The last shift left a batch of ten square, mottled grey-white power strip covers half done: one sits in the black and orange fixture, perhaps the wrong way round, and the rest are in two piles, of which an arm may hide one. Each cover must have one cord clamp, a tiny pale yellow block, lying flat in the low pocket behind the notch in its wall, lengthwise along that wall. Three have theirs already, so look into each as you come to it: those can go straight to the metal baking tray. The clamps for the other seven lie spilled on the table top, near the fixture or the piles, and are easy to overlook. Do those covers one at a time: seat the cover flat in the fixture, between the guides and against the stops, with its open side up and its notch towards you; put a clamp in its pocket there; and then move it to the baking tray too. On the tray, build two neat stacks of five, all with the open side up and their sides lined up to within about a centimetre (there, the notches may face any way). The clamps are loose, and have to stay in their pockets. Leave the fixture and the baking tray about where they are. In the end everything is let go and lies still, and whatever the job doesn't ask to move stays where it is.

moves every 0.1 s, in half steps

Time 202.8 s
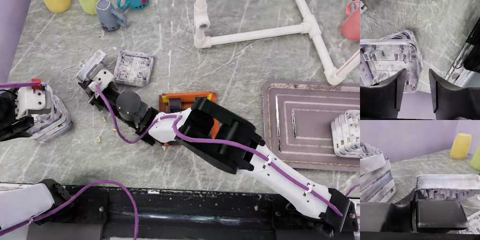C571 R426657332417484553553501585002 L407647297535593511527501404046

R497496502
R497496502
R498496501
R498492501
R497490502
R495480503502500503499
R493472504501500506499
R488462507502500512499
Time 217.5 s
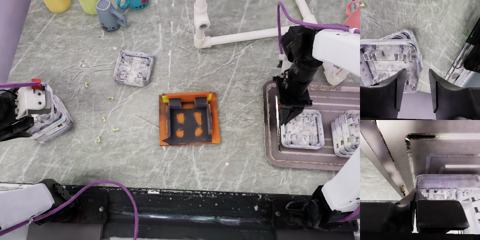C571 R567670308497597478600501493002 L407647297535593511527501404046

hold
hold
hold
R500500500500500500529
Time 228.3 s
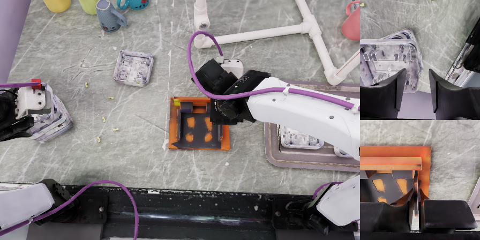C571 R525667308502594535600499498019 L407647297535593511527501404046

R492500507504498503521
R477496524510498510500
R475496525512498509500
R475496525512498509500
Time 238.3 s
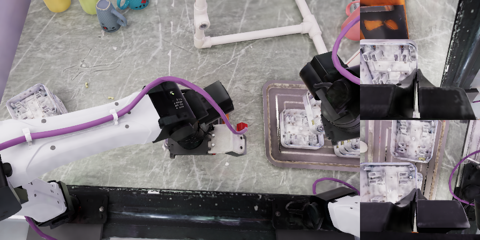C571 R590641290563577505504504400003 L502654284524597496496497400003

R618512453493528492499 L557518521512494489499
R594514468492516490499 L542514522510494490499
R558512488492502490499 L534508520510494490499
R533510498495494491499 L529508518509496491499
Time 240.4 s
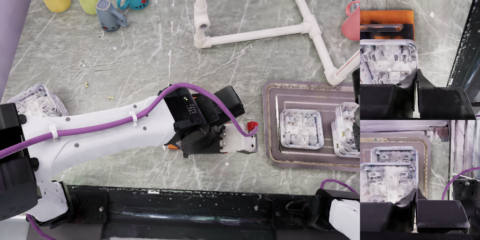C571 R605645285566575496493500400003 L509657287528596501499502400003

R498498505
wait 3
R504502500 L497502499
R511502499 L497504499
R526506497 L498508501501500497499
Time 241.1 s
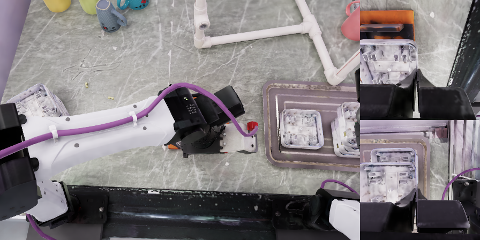C571 R606644284566575494492500400003 L509657287528596501499502400003

R538508499502498499499 L498514501
R543512503 L499522503
R543518503504492500499 L502522508502498495499
R530528504503490501499 L509520509503498494499
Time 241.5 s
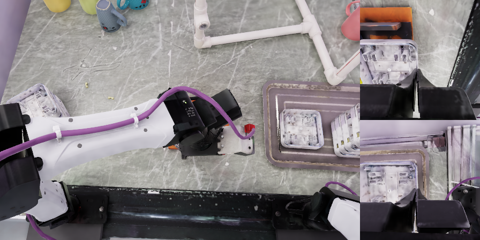C571 R614644283567574493489500401003 L507660286528596501499501400003

R519534505501490502499 L511518508502500492499
R504534511504490503499 L516514505502500492499
R497534511504492503499 L520510503502502495499
R494530510505494504499 L522508502
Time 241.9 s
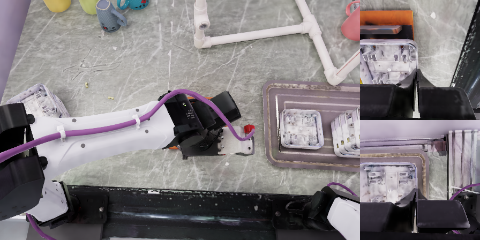C571 R616647283568574494492499400003 L508662287529596502499502400003

R493528508505496504499 L522504502
R494524506505496504499 L523498503501500493499
R493522504505496504499 L524494505502500492499
R492522502503498505499 L524494505502502492499
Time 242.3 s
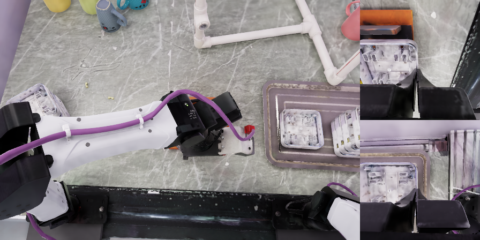C571 R616647284568573495492500400003 L508663287528596502499502400003

R493520504503498505499 L524494505502502492499
R491518505503498505499 L524494505502502492499
R493516504 L524494505502502492499
R495510503 L524494505502502492499
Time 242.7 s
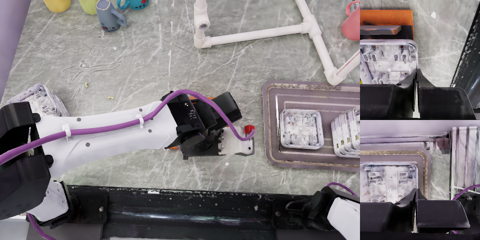C571 R615649284566575495493500400003 L509663287528596502499502400003

R498504501 L523494503502502492499
L520496503501502493499
L514494501502502495499
L507496501
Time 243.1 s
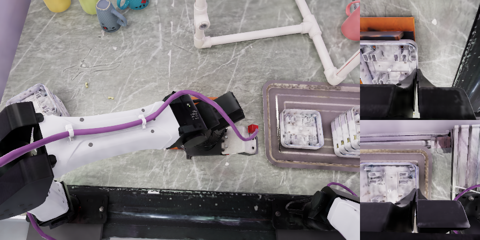C571 R615650284566575496493501400003 L511663287531595503499503400003

L503496501
L503496501
L503496501
L503496501
L502496499
L502496499
L502496499
L502498499
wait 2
R500500500499500498529 L502500499
R500500500499500498529 L502502499
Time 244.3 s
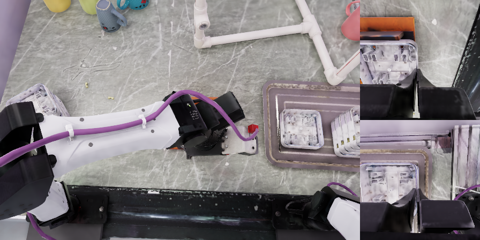C571 R615650284566575497493501400018 L511663287531595503499503400003

R500496500499500498524 L501506502500500496499
R503492496 L500512504
R503482496 L498520505499498494499
R501470497 L497526506501498493499
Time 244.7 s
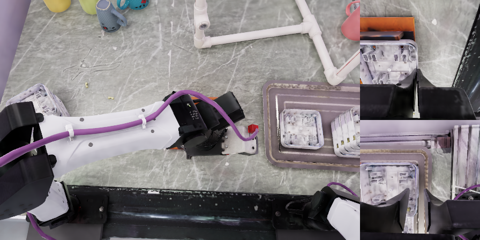C571 R615650284566575496493501400030 L511663287531595503499503400003

R500454500 L498532505501498493499
R501436506 L498536508501500493499
R504432507 L500532512
R501436502 L500530516
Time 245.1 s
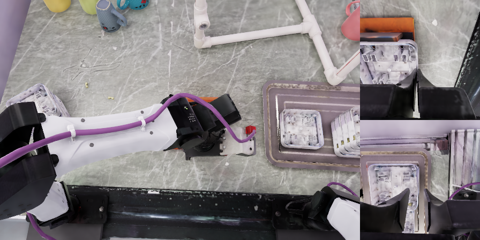C571 R615643284566575497493501400030 L511665287533594503499503400003

R499452498 L500526516
R498462497 L501526518
R499474498 L499526519
R501480502 L498524517
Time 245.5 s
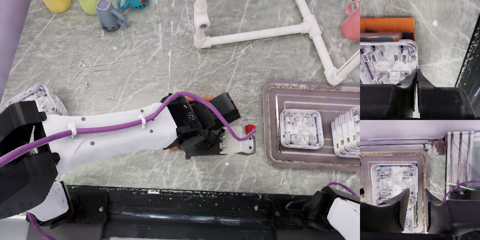C571 R615639283565575495493500400030 L511665287533594502499502400003

R503482505 L500524516
R502482508 L499522514
R502482508 L499522514
R503482510 L498520513
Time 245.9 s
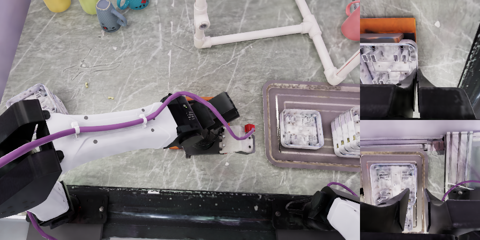C571 R614639283565575495494500400030 L511667289534594502499503400003

R502484508 L496514509
R503492505 L496506505
L496500500
L496500500
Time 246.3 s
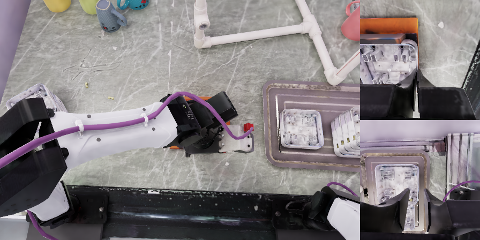C571 R615637284566575496493501400030 L511668289535594503499503400003

L496500500
L496500500
L496500500
L496500500
L496500500
L497500499
L497500499
hold
L497500499499498503529
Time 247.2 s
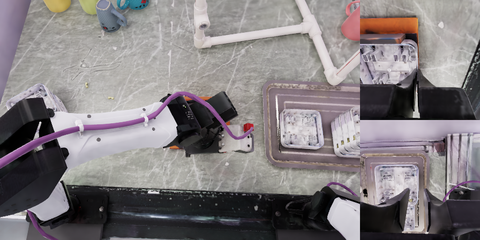C571 R615637284566575496493501400030 L512668290535594503499503400004

L497500499499498503529
L495500498499498503524
L491502496
L490502494
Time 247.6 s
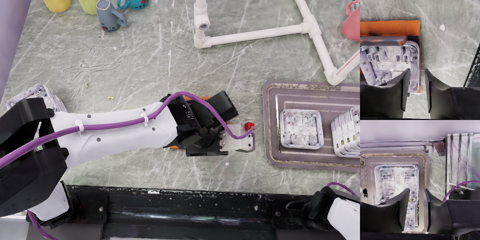C571 R615637284566575496493501400030 L512668290536593504499504400031

L490502494
L490502494
L490496494
L493492495
L496478497
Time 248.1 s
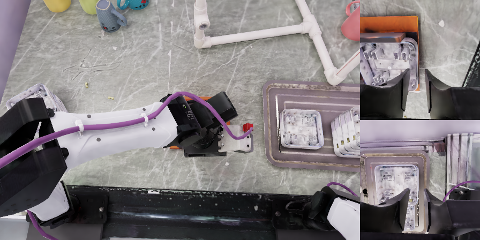C571 R615637284566575496493501400030 L511668289534594503499503400031

L500462500
L502444499
L500430500
L488424500499492498500
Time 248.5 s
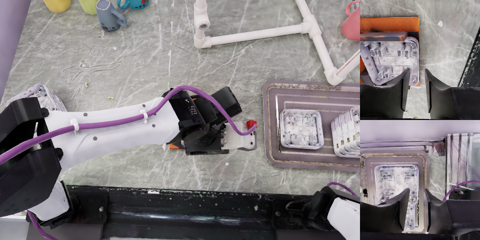C571 R615637284566575496493501400030 L512664290533595502499503400031

L478422501500484500500
L456436506499466503500
L438450512499452507500
L417474519497432511500
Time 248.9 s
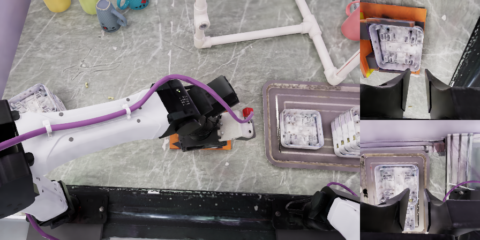C571 R615637284566575496493501400030 L507656292531595506513502401031

L400492522494420515500
L385508520492410518500
L380514519488406520500
L383512517486404517500
